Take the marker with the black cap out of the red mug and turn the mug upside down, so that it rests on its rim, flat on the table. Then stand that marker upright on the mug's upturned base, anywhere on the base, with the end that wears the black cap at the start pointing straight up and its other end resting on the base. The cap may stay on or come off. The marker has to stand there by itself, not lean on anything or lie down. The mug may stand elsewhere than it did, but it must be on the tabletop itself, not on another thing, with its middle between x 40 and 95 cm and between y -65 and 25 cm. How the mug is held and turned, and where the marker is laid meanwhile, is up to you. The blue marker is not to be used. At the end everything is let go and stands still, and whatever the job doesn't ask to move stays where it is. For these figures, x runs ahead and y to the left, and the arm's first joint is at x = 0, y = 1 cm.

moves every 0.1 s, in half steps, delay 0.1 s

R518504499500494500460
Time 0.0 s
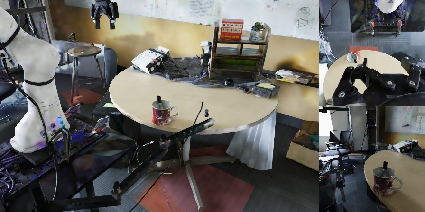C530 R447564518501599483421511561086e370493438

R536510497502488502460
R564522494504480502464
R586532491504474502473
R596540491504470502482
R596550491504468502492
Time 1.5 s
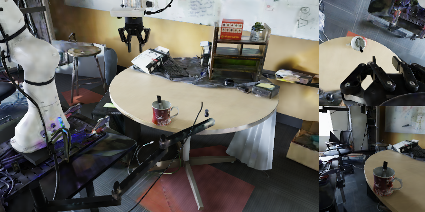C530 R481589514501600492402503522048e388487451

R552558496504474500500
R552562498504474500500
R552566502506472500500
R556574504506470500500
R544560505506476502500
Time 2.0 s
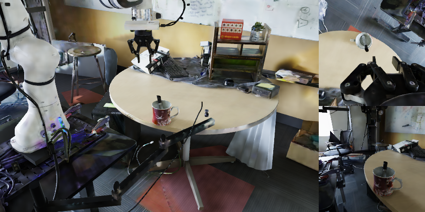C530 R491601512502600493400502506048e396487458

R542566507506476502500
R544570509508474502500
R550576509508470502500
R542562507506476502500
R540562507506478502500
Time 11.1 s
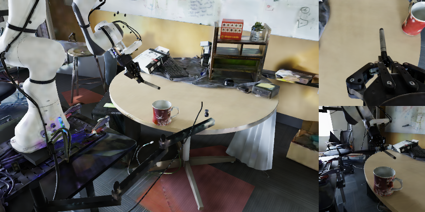C530 R479643559560579487470507405018e408500504

R514582560477470465490
R518576555481476469490
R521566549487482472490
R525556539491488478490
R525546533495494482490
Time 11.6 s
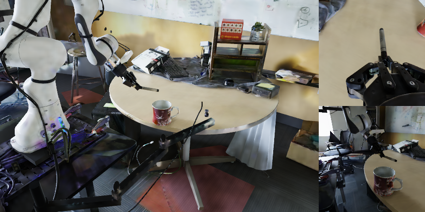C530 R477654565570571490485501401018e407508516

R525536527496498486490
R525530525498498486490
R523524523498500486490
R521520521498500486490
R519520519498500488490
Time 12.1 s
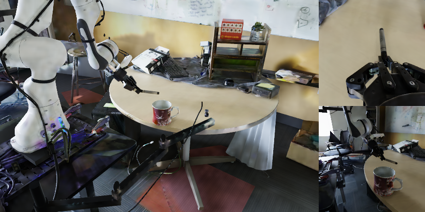C530 R477660567571569490487499401018e407513522

R519522519498500488490
R520522517500500488490
R522518517500502488490
R522514515500502488490
R520510515500502490490
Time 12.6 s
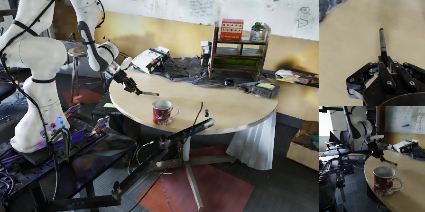C530 R477662567572569490487499401018e407515523

R520506515500500490490
R520504515500500490490
R520504513500500490490
R516506510498502490490
R510506508498502494490
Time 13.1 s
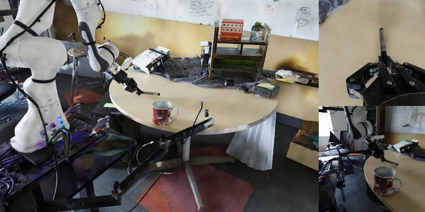C530 R479663569574567490487500401018e407517525

R504504506
R502502502
hold
R500496496
R498496494
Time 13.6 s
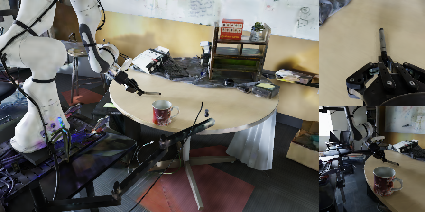C530 R480663570575565490487500401018e407519526

R498498494
R498498494
R498498494
R498496496
R498496496
R500496496
R500496496
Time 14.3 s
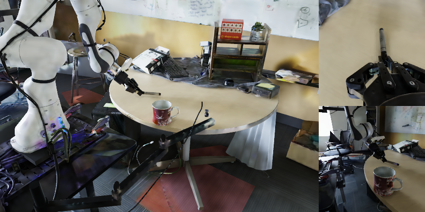C530 R480663569575566490486500401018e407518526

R500496496
R500496496
R500496496
R500498496
hold
R498504498
R498510500
R498516500
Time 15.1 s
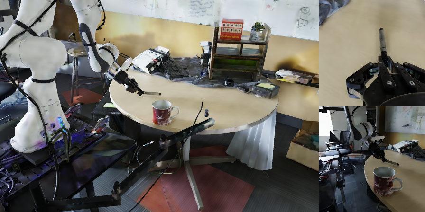C530 R480663569575566489486499401018e407518526

R498520502
R500524504
R500528504
R500534506
R500536508
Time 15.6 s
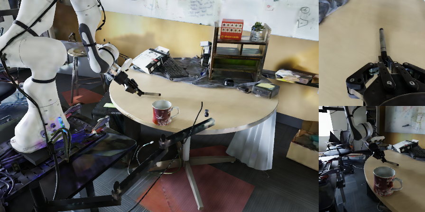C530 R479664568574566489486498401018e407518526

R502538510
R502538514
R501538518
R501542518
R500500500500500500490
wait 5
R498502502500500500530
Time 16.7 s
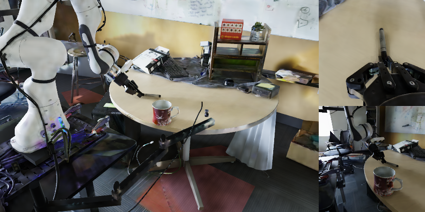C530 R479665567574566488486497401018e407519526

R498500502500500500530
R500500502500500500529
R500500502500500500521
R502486496500500502512
R502470492
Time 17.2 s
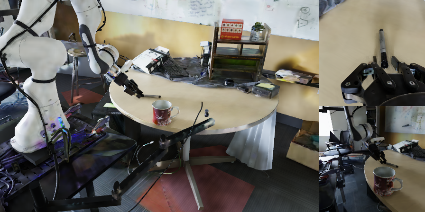C530 R479665567574566488486497401049e408517525

R509444476504500514500
R515424460505502526500
R524418443509502540500
R532420431511502550500
R538430423512500552500
